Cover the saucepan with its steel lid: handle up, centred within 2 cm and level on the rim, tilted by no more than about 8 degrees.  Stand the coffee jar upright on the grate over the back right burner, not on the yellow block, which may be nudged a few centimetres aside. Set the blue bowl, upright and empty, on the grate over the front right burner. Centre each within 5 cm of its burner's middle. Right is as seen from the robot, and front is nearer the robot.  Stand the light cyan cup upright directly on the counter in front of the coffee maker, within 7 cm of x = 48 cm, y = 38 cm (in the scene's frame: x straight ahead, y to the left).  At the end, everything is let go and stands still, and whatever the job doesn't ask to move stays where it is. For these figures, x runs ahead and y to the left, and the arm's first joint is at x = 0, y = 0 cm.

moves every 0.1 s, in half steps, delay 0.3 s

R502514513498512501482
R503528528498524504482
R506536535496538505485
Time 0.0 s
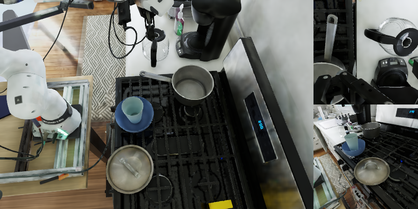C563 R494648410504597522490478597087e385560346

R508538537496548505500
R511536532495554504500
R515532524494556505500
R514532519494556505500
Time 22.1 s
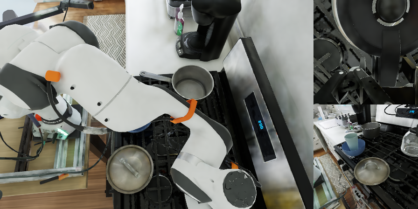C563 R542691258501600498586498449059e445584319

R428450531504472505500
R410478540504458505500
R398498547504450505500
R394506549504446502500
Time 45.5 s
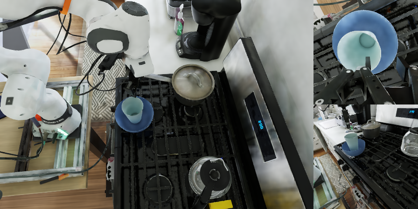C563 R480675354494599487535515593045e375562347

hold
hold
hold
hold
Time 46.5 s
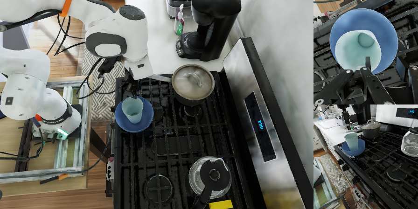C563 R480678354496599488535513593045e375562347

R502540496
R503536498
R505530496
R505528496
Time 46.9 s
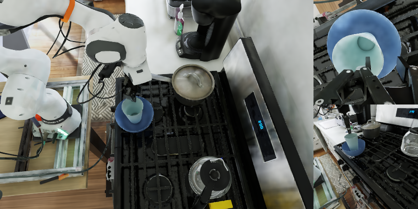C563 R479682353496599488535512593045e377561348

R504528495
R504528495
R502522496
R503516498
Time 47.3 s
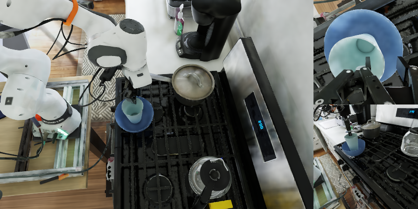C563 R479687353496599489535512593045e380561348

R503512498
R505508496
R505508496
R505508496
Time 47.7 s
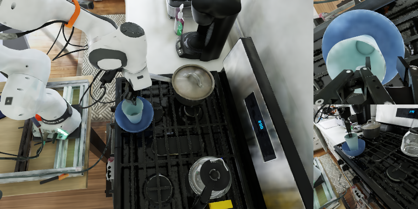C563 R479689353496599489535511593045e381561348

R505506496
R503504498
R504502499
R504498499
R506496501
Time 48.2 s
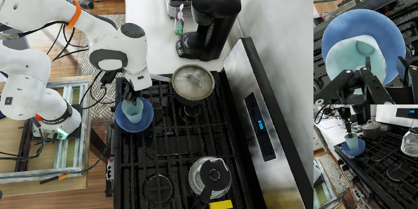C563 R479690353495599489534512593045e382561348

R506496501
R503496500
hold
hold
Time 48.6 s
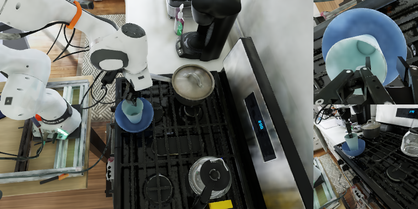C563 R479690352495599488534513593045e383560348

hold
hold
R497500500500500500460
R497500500500500500460
R497500500500500500460
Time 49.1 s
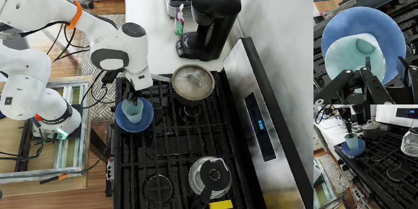C563 R480690352496599488535513593045e383560348

R497500500500500500468
R497500500500500500479
R497500500500500500489
R497500500500500500494
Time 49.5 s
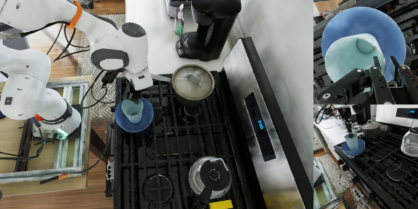C563 R480690352496599488535513593016e383560348

R497500500500500500494
R497500500500500500494
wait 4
R497484500
R497468500
R497436500
R500408503
R502380503
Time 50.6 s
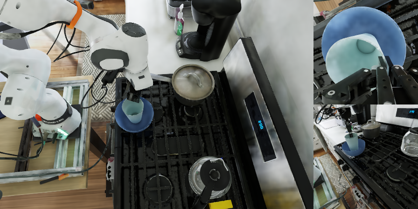C563 R480690352495599487535513593005e383561348

R502366506
R500396507
R500434510507496500494
R497470512508496501494
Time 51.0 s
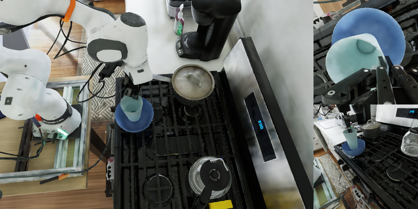C563 R479679351495599485536516592005e376562348

R497490512508496504494
R498494514508496504494
R499494516508496504494
R501494514507496502494
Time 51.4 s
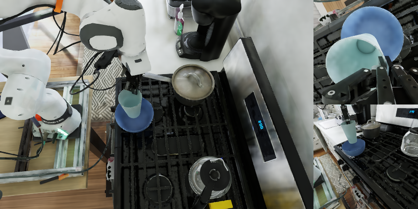C563 R480669351497599484537516592005e370563348

R502494513506498501494
R502496509
R502498506
hold
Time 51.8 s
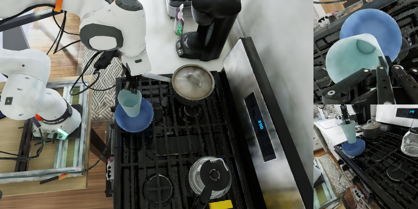C563 R479669352496599486535514593005e370563348

hold
hold
hold
R502474506
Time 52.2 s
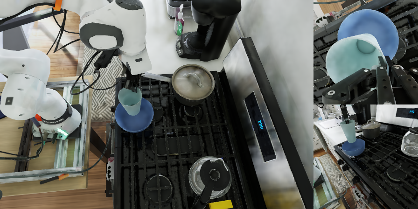C563 R479668353496599488535513593005e370563347

R504446512
R511430532
R514422549
R517434567
R519448578
R521466589
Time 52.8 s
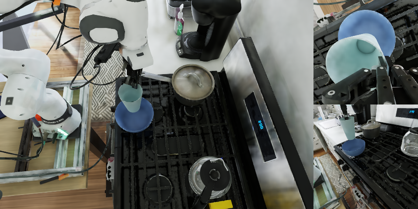C563 R480664354495599488534513593005e370563347

R525480594
R528492594
R531500594497504502494
R532504593497504502494
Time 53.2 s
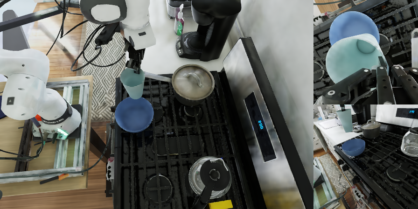C563 R483654366497599489533512594005e371563347

R532508596497506502494
R532508596498506501494
R533510598498506501494
R533510598
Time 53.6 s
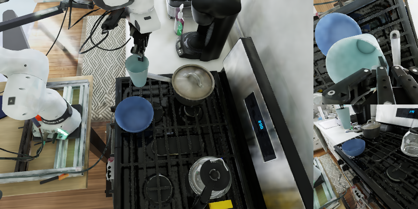C563 R486653380496599488532512594005e378561349

R533510598
R536510598
R537508597
R539508596496504498494
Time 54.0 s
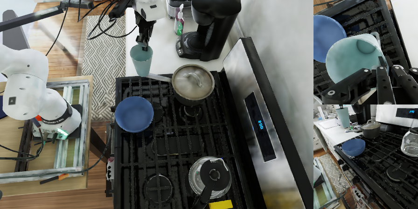C563 R490655394495599488532513594005e387560351

R539508593495504496494
R541510592493504498494
R539508593493504498494
R539510593493504498494
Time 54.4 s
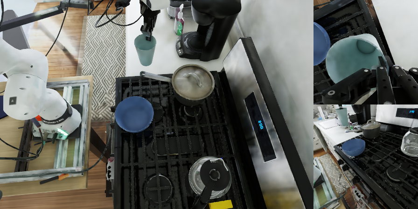C563 R493656409494599490533511594005e398561354

R541510594495504496494
R539516593495504496494
R539520593495504496494
R538530591495504496494
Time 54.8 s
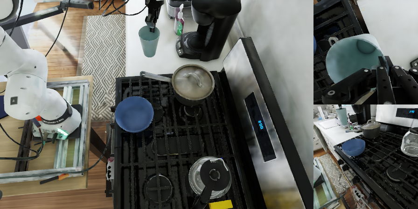C563 R497657422494599490533512594005e409563357

R538536591495502496494
R536548585
R534556582
R532566573
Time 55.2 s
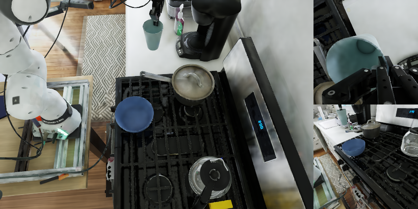C563 R500661435494599489533512594005e421567361

R530572567
R529578556499504496494
R530584550500504493494
R528588541501504492494
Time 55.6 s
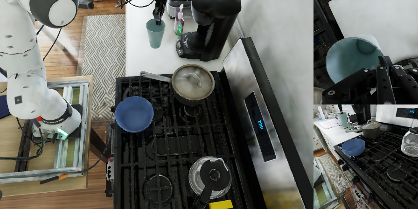C563 R503668445493599488533514593005e430572365

R526584535503502490494
R523562528503502490494
R521550522502502489494
R519538518502502489495
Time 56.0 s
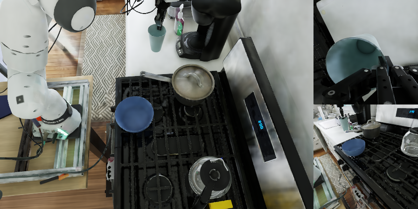C563 R504683451491599487533516593005e439580370

R518534517502502489495
R516530515502502489494
R515526514502500489494
R515516514502500489494
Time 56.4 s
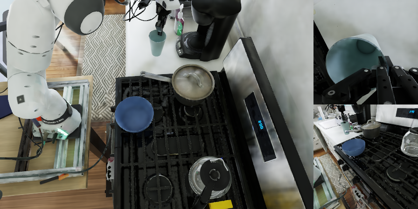C563 R505692452490599487533516593005e442583372

R514512512502500489494
R514512512502502489494
R514514512502502489494
R512516513502502489494
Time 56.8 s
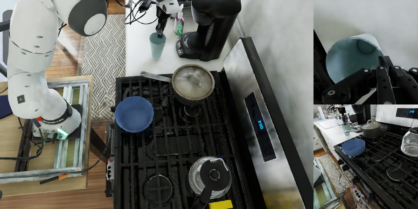C563 R505697452490599487533516593005e444585373

R512516513502500489495
R512510513502500489495
R512504513503500488494
R514500512503500488495
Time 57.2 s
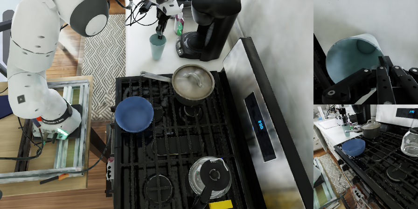C563 R505699452490599487534516593005e444586373

R513498510503500488494
R513498510502500489494
R510498510502500489495
R506500508501502492495
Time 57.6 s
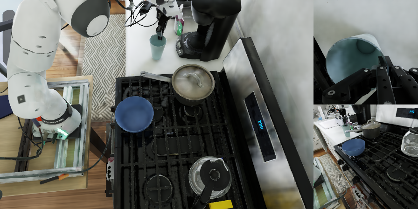C563 R506700452490599487534516593005e445587374

R502500503501502494494
hold
R499498496
R498498494
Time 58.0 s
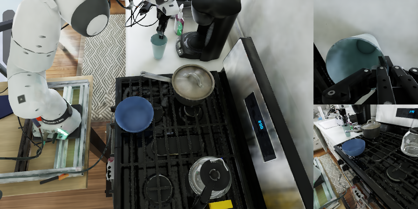C563 R507700454494599488534514593005e445587374

R498498494
R498498494
R499498496
R498498497
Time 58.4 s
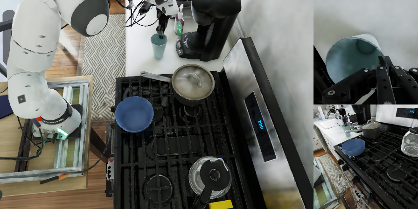C563 R507700454495599488535513593005e444586374

hold
hold
R500498500500500500539
R500498500500500500539
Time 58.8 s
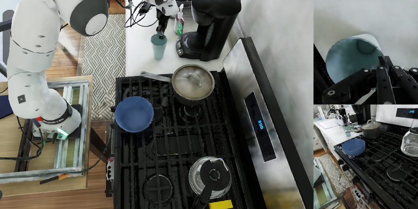C563 R507700454495599488535513593005e444586374

R500498500500500500538
R500498500500500500528
R500498500500500500518
R498500501500500500509
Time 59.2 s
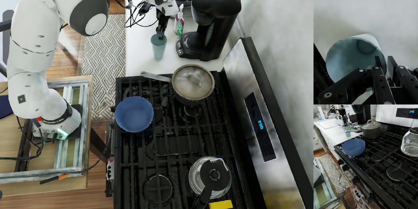C563 R507700454495599488535513593021e444586374

hold
hold
hold
hold
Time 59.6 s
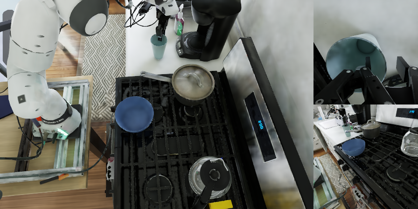C563 R507700454495599488535513593045e444585374

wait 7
R502472503
R503446508
R496428491
R485418474500498503500
R472430449498494504500
R459448426498490507500
R452466406497484510500
R448476397497482510500
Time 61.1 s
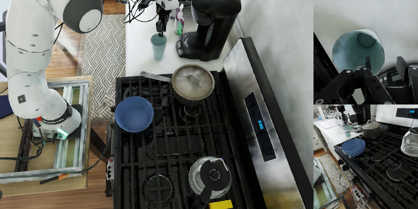C563 R508691453499599488535512593045e440582372

R446480398499480508500
R447482402500478507500
R448484407504478505500
R449486408502478503500
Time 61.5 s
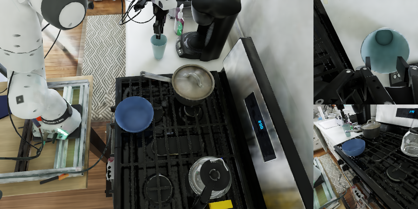C563 R504686443498599485531515594045e434575368

R451488407502478503500
R452488409502478503500
R452488409502478503500
R455488409504478502500
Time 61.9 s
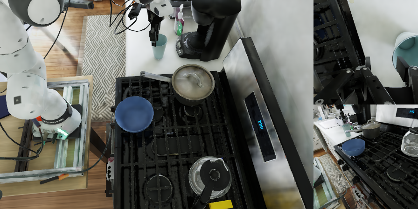C563 R498684428498598483521517596045e423568361

R455488409504478502500
R456488408504478502500
R457488410503478500500
R459488408503478500500
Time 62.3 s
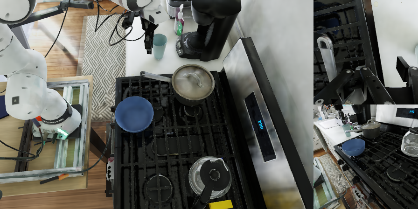C563 R492683415499598481512519598045e412563357

R460488410503478500500
R460488410503478500500
R461488412503478500500
R460490413503478500500
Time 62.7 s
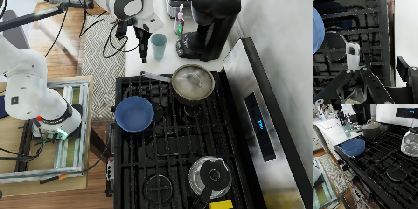C563 R486682401500598480503520598045e399561354

R461494414503476500500
R461498414503476500500
R461504417503476500500
R462508419504478499500
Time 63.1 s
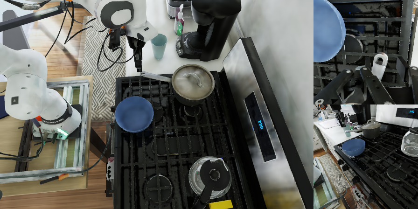C563 R481681389501598479495521598045e389560351

R474506445504482499500
R477514452504484499500
R483518460503484500500
R484522462503486500500
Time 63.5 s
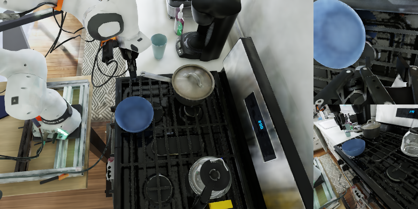C563 R475682374503598478485522596045e377561347

R491518472503488500500
R498518477502490499500
R502520483500490500500
R505520486500492500500
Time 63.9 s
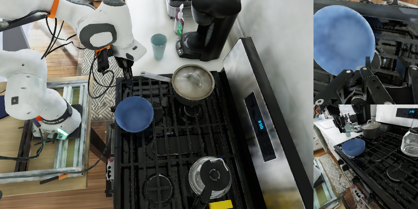C563 R472685368504598479480521596045e371563346

R506520485500492500500
R509518486500492500500
R511518484498492501500
R512520486498492501500
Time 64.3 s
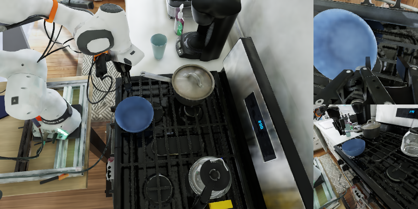C563 R470688366505598480479520596045e370563345

R513518488498494501500
R513514490498494501500
R514510492
R515506494
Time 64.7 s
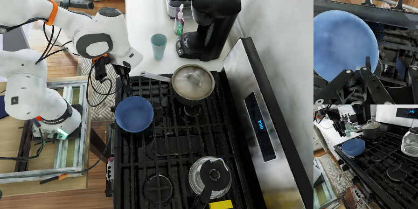C563 R469690365505598480478521595045e370563345

R515504494
R515504494
R515504494
R514504495
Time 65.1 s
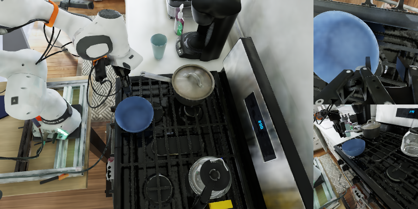C563 R469691365506598480478521595045e371563345

R512502499
R510500503
R506496505
R504496505
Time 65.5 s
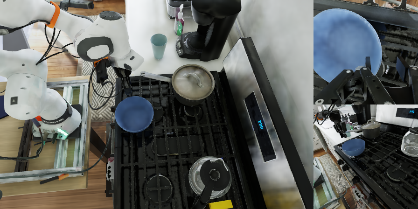C563 R470692364506598480476521595045e372562346

R502496503
hold
hold
R496500498
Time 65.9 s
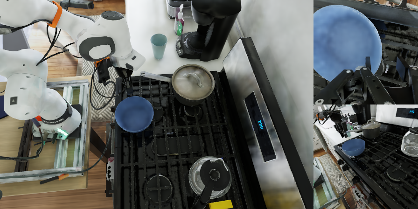C563 R471692364506598480475521595045e374562347

R496500498
R496500498
R496500498
R496500498
R496500498
R496500498
R495518494
R496536491
R497536492
R501544494
R505544496
R505544496
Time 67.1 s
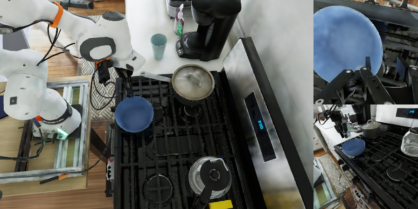C563 R471693363504598479475521594045e375562347

R505542496
R503532500
R504526502
R505524504504502495500
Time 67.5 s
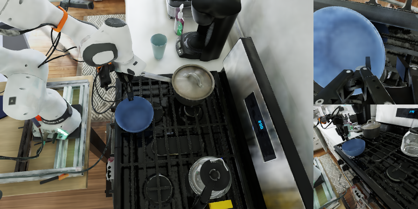C563 R471698362504598479474521594045e380561348

R504524502504502495500
R504526499504502495500
R503528500
R504522502
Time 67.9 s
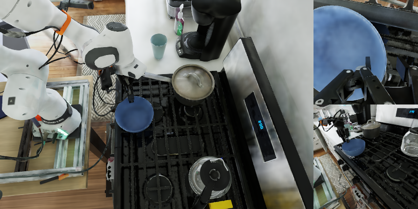C563 R471701361503598479474521594045e383560349

R502516503
R502512506501502494500
R504508505501502494500
R504506505502502493500
